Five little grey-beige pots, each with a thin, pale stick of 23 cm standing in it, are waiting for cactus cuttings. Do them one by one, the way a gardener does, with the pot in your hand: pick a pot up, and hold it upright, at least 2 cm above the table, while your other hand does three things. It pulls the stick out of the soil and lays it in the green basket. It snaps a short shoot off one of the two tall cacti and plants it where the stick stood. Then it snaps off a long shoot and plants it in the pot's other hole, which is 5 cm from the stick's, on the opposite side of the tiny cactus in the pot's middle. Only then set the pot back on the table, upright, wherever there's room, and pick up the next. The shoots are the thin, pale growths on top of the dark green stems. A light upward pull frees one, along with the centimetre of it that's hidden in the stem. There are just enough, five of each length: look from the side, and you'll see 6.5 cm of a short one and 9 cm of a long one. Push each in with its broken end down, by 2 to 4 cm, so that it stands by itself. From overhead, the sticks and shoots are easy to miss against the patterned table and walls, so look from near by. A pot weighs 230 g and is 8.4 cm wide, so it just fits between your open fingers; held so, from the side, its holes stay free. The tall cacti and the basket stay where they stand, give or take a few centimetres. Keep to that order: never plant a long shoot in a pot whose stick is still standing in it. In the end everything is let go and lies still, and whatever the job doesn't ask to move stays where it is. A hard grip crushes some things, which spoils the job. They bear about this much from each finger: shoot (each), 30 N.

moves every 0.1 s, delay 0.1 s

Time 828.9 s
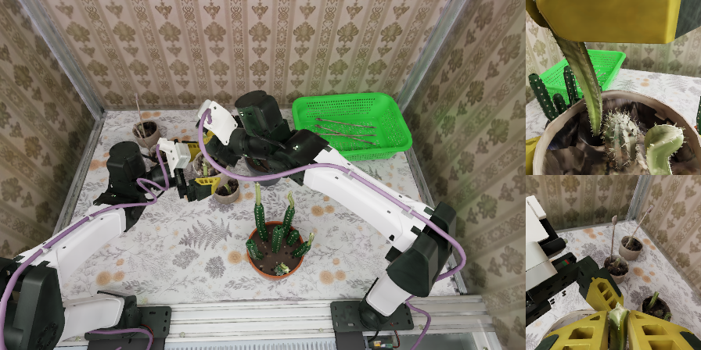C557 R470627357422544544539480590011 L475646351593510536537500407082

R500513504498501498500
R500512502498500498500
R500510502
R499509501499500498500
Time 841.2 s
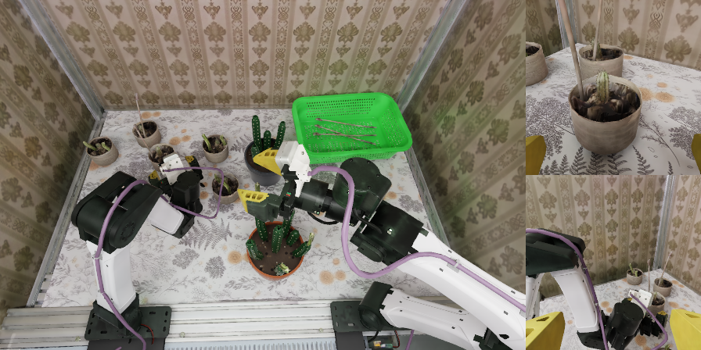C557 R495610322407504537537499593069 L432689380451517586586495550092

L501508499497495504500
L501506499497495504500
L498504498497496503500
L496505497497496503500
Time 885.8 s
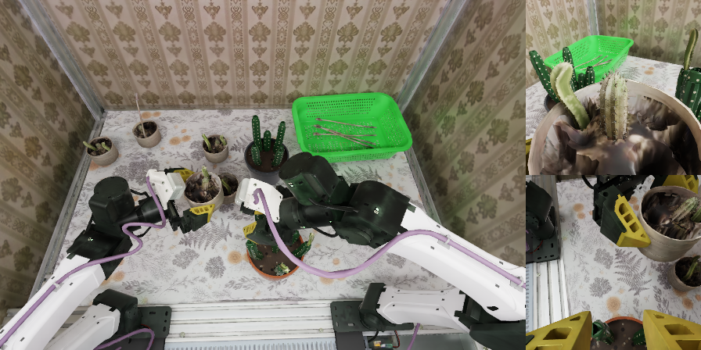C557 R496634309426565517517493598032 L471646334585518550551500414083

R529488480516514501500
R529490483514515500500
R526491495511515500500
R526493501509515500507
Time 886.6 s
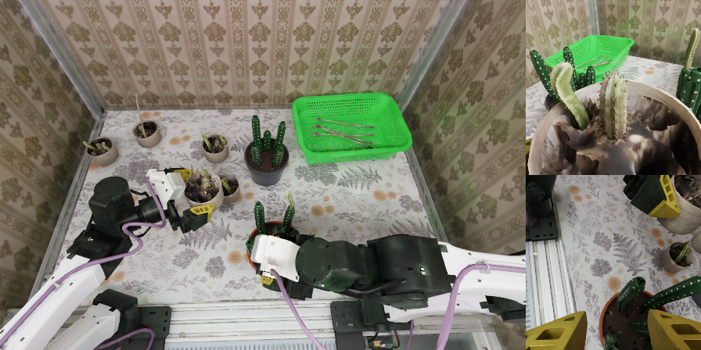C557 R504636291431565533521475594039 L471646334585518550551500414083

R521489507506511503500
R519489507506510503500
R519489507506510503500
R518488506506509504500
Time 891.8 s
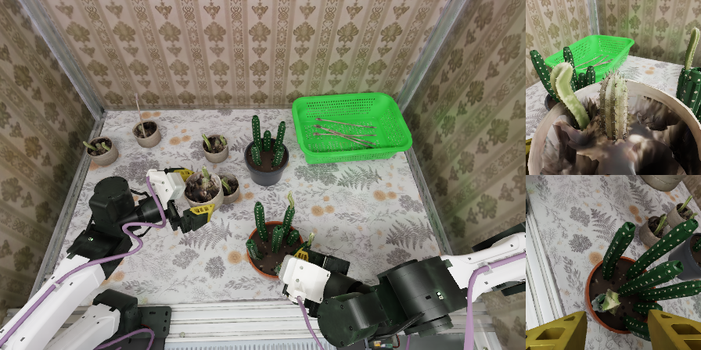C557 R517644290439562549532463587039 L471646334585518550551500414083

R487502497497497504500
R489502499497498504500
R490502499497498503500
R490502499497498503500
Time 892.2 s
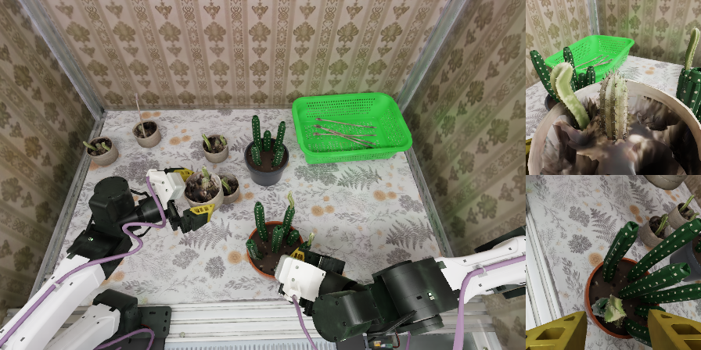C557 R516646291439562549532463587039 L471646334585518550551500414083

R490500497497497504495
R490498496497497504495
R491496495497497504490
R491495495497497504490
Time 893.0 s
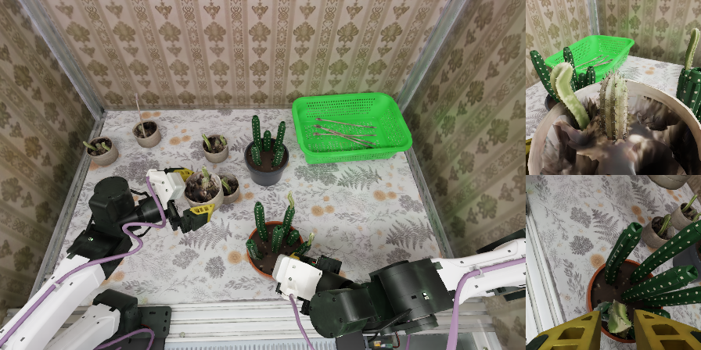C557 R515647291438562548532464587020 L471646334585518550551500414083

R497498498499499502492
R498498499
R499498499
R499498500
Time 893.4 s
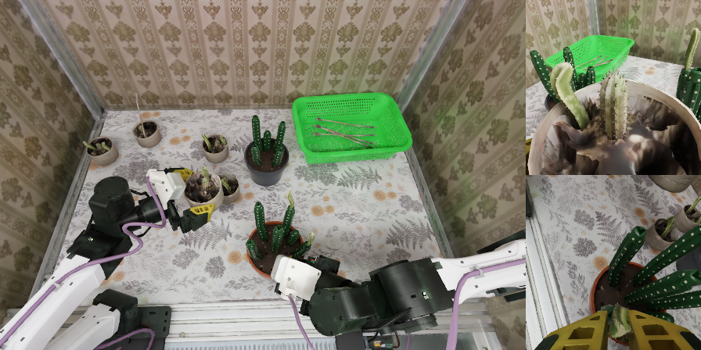C557 R514647290437562547531465588011 L471646334585518550551500414083

R499498500
R499498500
R499498500
R499498500
R499498500
R499498500
hold
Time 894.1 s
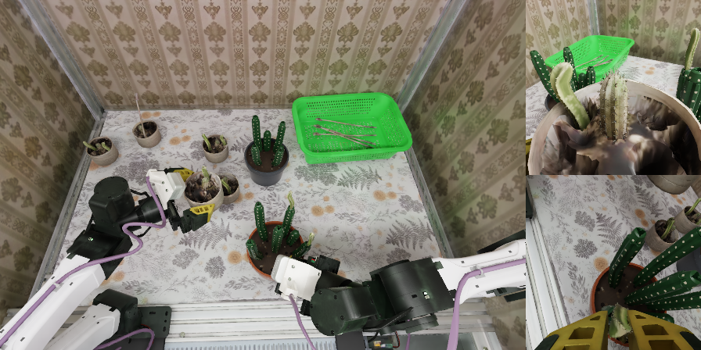C557 R514647290436561546531465589011 L471646334585518550551500414083

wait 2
R499496500
R499492500
R499485500
R500478500
R501472500
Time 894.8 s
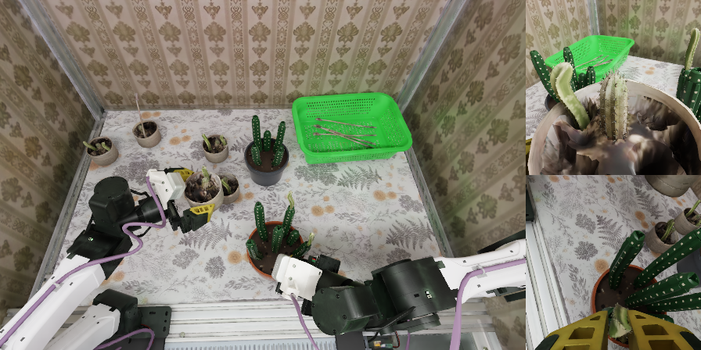C557 R513644290434560546532467589010 L471646334585518550551500414083

R504477501501500497500
R503480505501499493500
R501478509502498492500
R491480517502495492500
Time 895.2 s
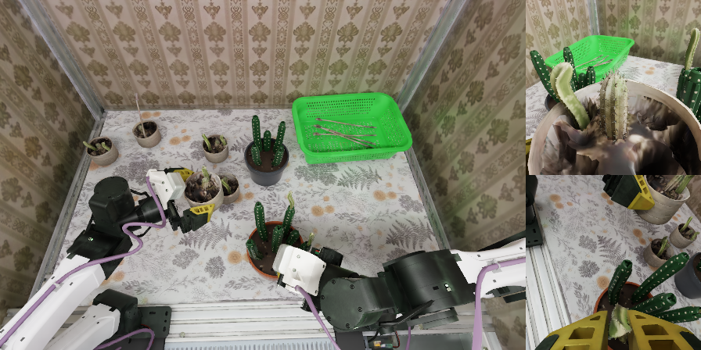C557 R511633291431556545535471589010 L471646334585518550551500414083

R483486521502491492500
R477492521502488493500
R469489517502485496500
R464484515501482499500
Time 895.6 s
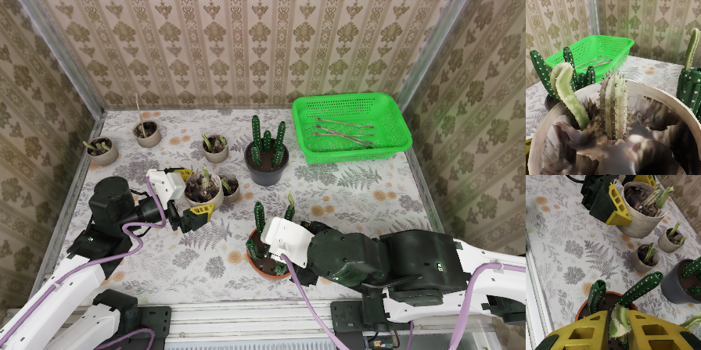C557 R506628300433558546533468589010 L471646334585518550551500414083

R463481515501483500500
R462480516501483501500
R462479515500482502500
R463481515500483502500
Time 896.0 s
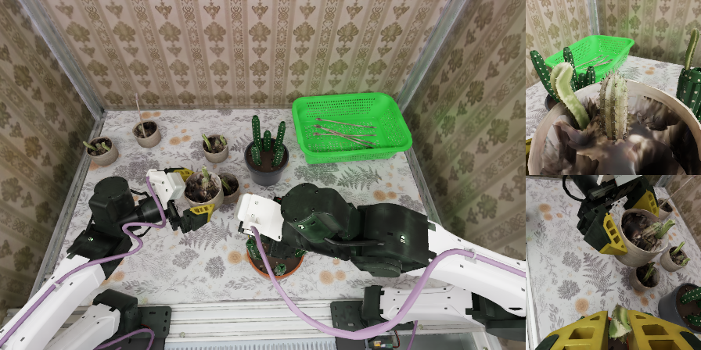C557 R496625308430559540524467591010 L471646334585518550551500414083

R463482516500484502500
R463482516500484502500
R465483516499485501500
R467485516499485501500
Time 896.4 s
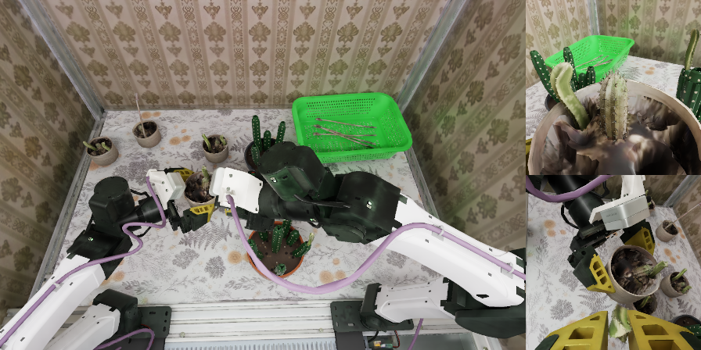C557 R486620315425558533515467593010 L471646334585518550551500414083

R470489512499486500500
R475494509498487499500
R480498506497489498500
R487502502497491497500
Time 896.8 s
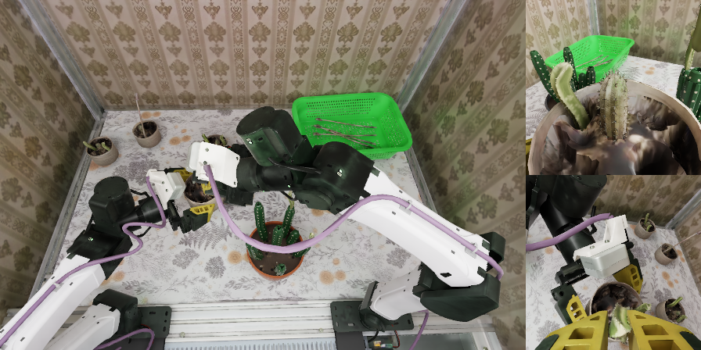C557 R475613323419553525507466594010 L471646334585518550551500414083

R493511499496493496500
R497518496496494495500
R498521496495495495500
R497524497495496495500
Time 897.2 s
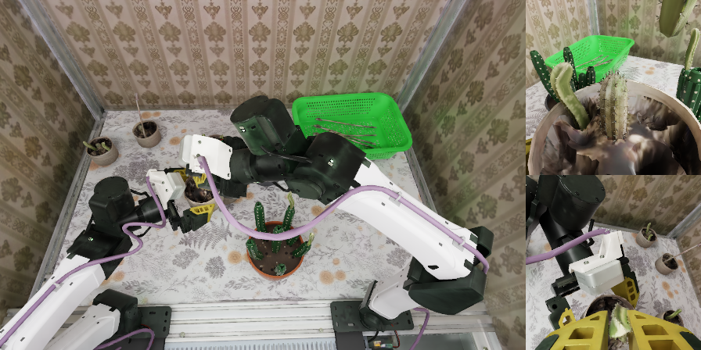C557 R472612324418552522503465594010 L471646334585518550551500414083

R497525498495496495500
R496523499496497496500
R496519500497497497500
R496516499498497498500
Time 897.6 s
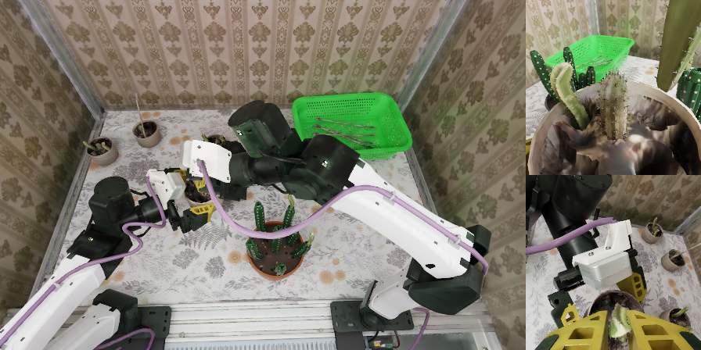C557 R472616324419555520501467594010 L471646334585518550551500414083

R497512498498497498500
R498510498498497498500
R499508498497498498500
R499508497497498498500
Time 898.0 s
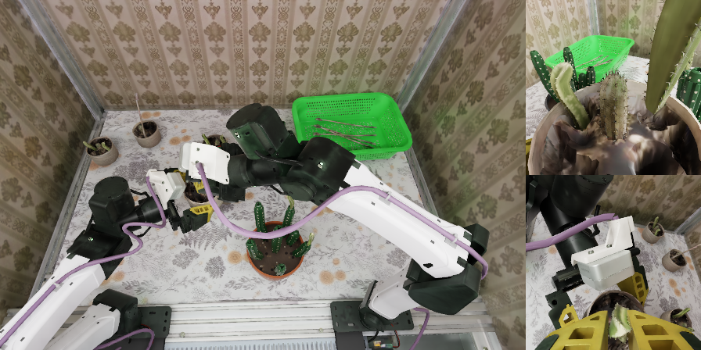C557 R471618324419555520501467594010 L471646334585518550551500414083

R499509497497498498500
R500509498497498498500
R500509499498498498500
R500508499498499498500
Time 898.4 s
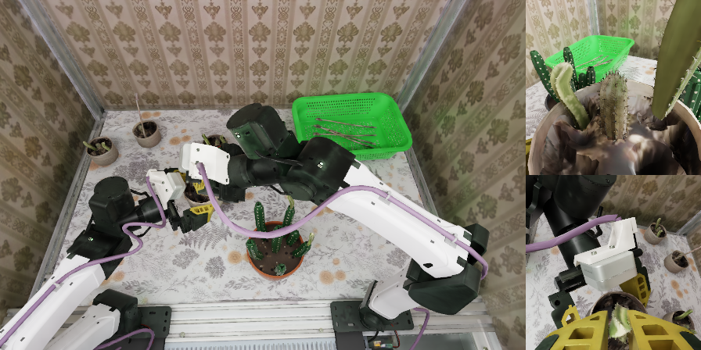C557 R471618324418555519500467595010 L471646334585518550551500414083

R500507499
R500505499
R500505499
R500504500
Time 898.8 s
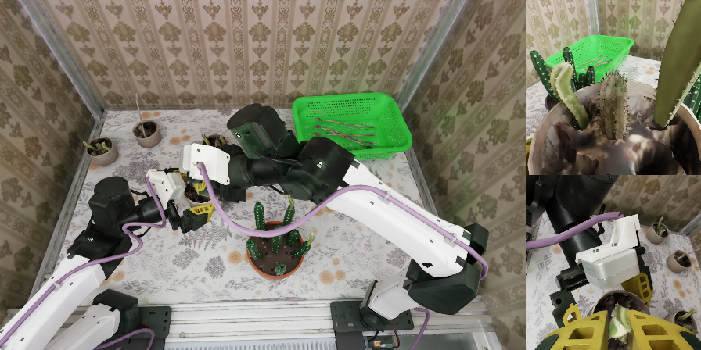C557 R471619324418555517499468595010 L471646334585518550551500414083

R500504500
R500503499
R501502499
R501501499
hold
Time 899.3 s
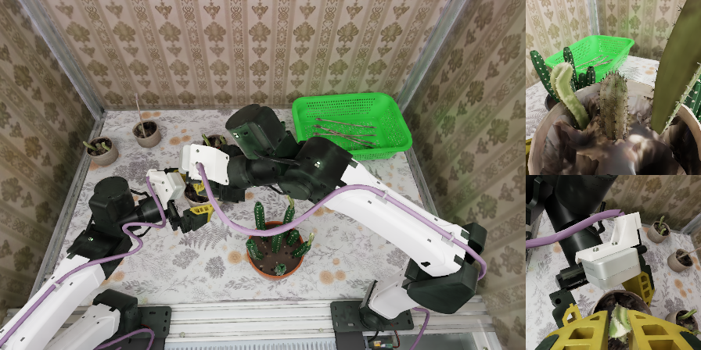C557 R471619324419556517498469595010 L471646334585518550551500414083

hold
hold
hold
hold
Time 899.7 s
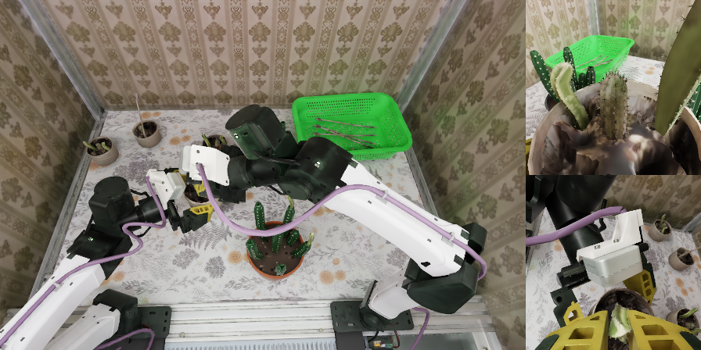C557 R471620324419557517498469595010 L471646334585518550551500414083

hold
R499504501500500499500
R499508501499500498500
R498511501
R499513501498500497500
R499512501499500497500
R498510501499500498500
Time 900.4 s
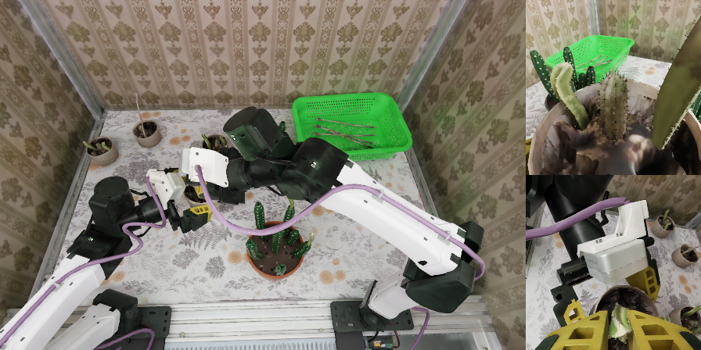C557 R471622324420558516498470595010 L471646334585518550551500414083

R499511500499500498500
R499511501499500497500
R499508501
R499504502
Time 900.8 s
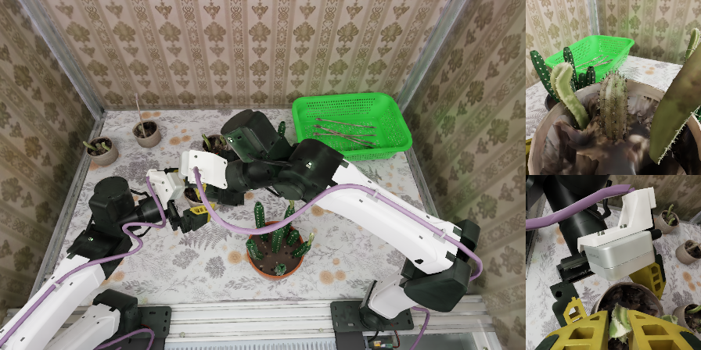C557 R471625324422560515497472596010 L471646334585518550551500414083

R500502501
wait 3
R500505502499501499500
R499510502499501498500
R498513503498501497500
R498514502498501497500
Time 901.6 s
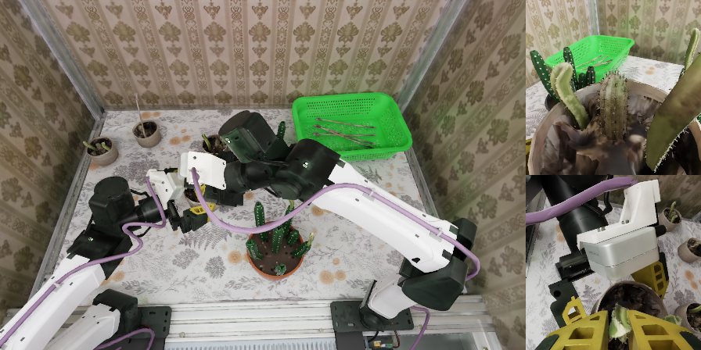C557 R470627324423562515496472596010 L471646334585518550551500414083

R498514502498501497500
R499513501498500497500
R499512501498500497500
R499513501498500497500
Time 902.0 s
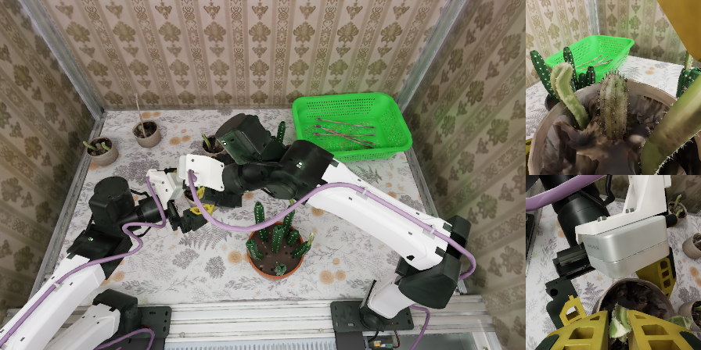C557 R470630325424564514496474596010 L471646334585518550551500414083

R499512499
R499510499
R499509500
R499506500
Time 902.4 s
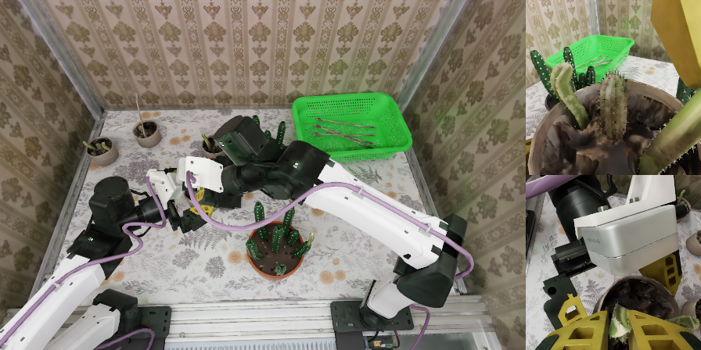C557 R469632325425565513495475597010 L471646334585518550551500414083

R500505500
R500505500
R500504500
hold
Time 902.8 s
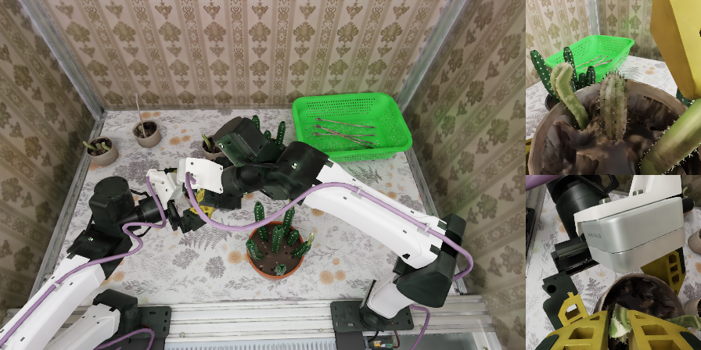C557 R470633325426566513495475597010 L471646334585518550551500414083

hold
hold
hold
R499499501500500501511
R499499501500500501511
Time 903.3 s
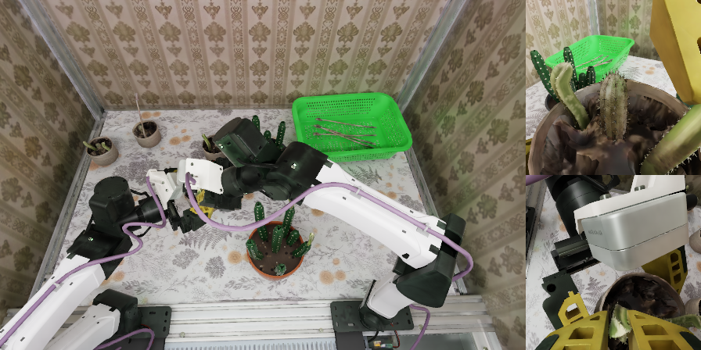C557 R470633325426566513495476597010 L471646334585518550551500414083

R499499500500500501507
R499498500
R499498500
R499497501
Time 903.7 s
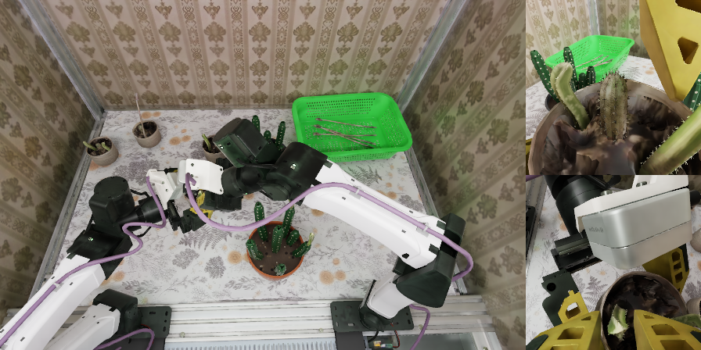C557 R470634325426567513495476597020 L471646334585518550551500414083

R505486499
R512475497
R519463495500501501500
R527453493
R529457493500501501500
R536470494498506506508
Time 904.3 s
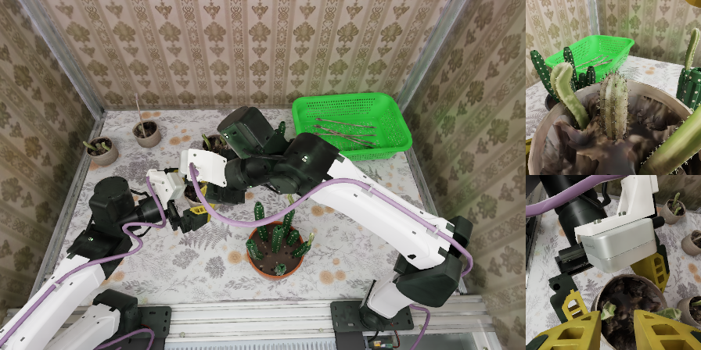C557 R472625325425565514497475597020 L471646334585518550551500414083

R542478494497512510508
R544482495497515515511 L487506506500492500490
R536477500500517520507 L474512512500485500490
R522477504502514519500 L472514513500484500490
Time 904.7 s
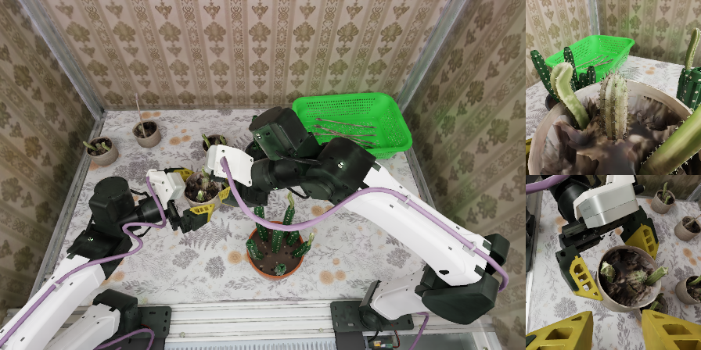C557 R484624324424562519508479597032 L470647334584518552552500415083

R519479508502515519508 L465515516500480500490
R519480511503517520508 L463515518501479499490
R520481511503516517500 L467512515501481499490
R523476511504517519507 L465513516501479499490
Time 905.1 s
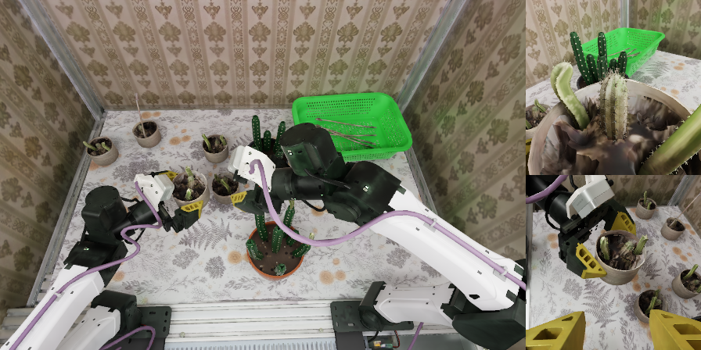C557 R490625324419552527522483596041 L461652338573519566567500426083

R525474512506518521507 L463512517501478499490
R524479511505517518500 L466510516502480499490
R525478511505517519508 L463512517502479499490
R526476513506518521508 L461512518502478499490
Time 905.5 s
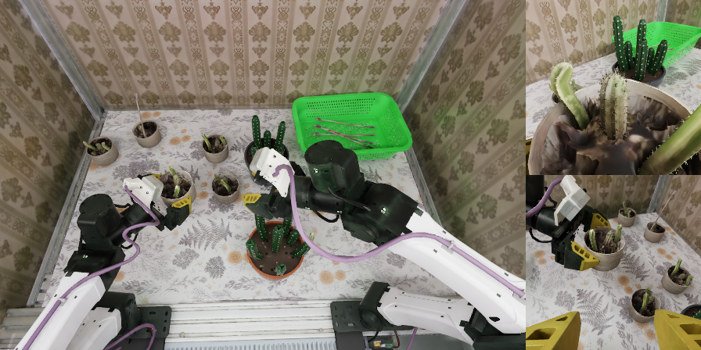C557 R496624326417540538536487592049 L451657342560519578579500439083

R525479512505517518500 L465510516502480499490
R527478511506517519507 L462510517502478499490
R529475512508518521507 L460512518502477499490
R527479511507517519500 L463512516502479499490
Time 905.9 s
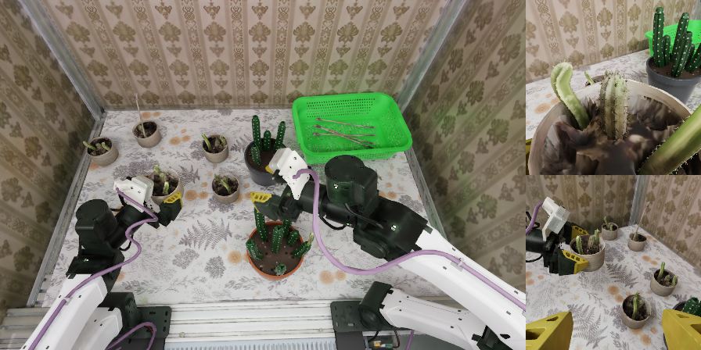C557 R502624328418529549549491587059 L441661346544519588589501455083

R529478511507517520508 L460512516502478499490
R531475512508518521508 L458511517503477499490
R529479511508517519505 L463506515504479499490
R522477508507513515500 L460507515504477499490
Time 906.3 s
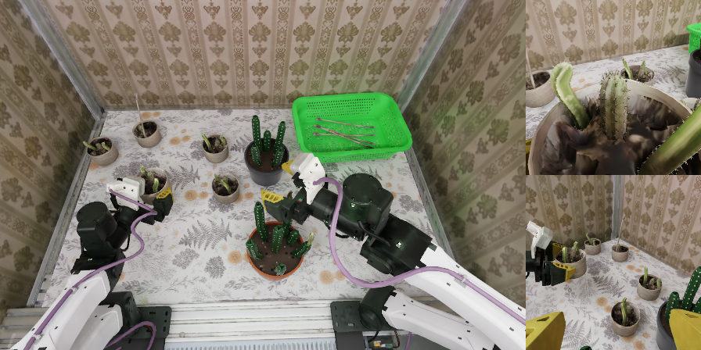C557 R509625330422516560561496579068 L431668350527521594596500473083

R515475506506509511500 L457506515505476499490
R511478505505507508500 L460504514505478499490
R511482504504506506500 L457505514505476500490
R510484503503505506500 L456503514507475500490
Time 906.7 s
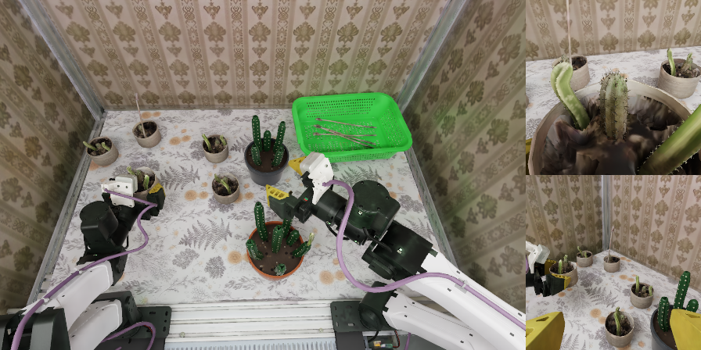C557 R511623331424510565565498576069 L422673354511523597599500489083

R510485502503505505500 L460501511507478500490
R509487502502504504500 L457502511507476500490
R506491501502503503500 L454499511508475500490
R503495501 L459498510508477500490
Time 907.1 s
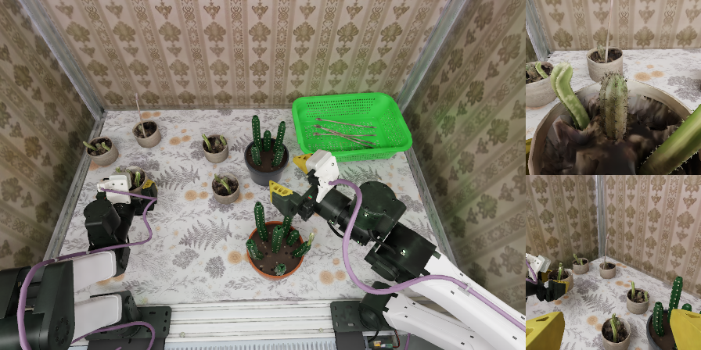C557 R513620332427505568568499574069 L411679358491524597600501510083

R501497500 L456497512508476500490
L453491516510475501490
L457489516510477501490
L455491515510475501490
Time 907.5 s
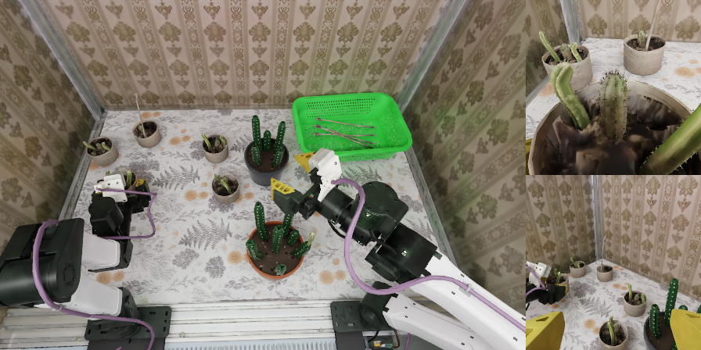C557 R513619333428504569569499573069 L401685361472525593596502528083

L453494514509474501490
L457495512508477501490
L455498510507475501490
L453500510507474501490
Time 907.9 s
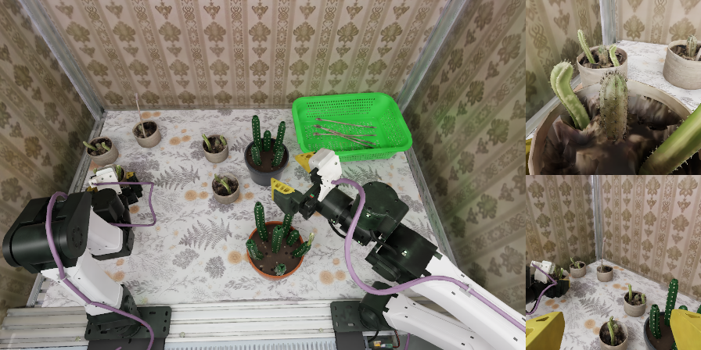C557 R513619332428504569569499573069 L390688366455523586589502546083

L458501509506476501490
L457504506505476500490
L459505504504476500490
L460507504504477500490
